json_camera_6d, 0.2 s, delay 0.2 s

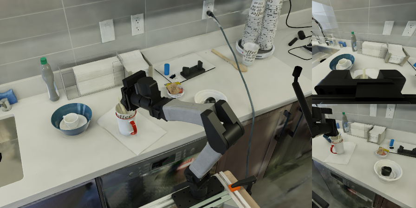R -128 -11 1174, -67 -26 69, 72 -46 53, 24. Camera 921, -1 -76 -65
{"arm": {"position": [-0.128, -0.011, 1.174], "rotation": [-0.178, -0.851, -0.495, 0.718, -0.456, 0.526], "gripper": 0.024}}

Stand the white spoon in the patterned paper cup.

{"arm": {"position": [-0.086, -0.019, 1.110], "rotation": [-0.176, -0.850, -0.496, 0.718, -0.456, 0.526], "gripper": 0.024}}
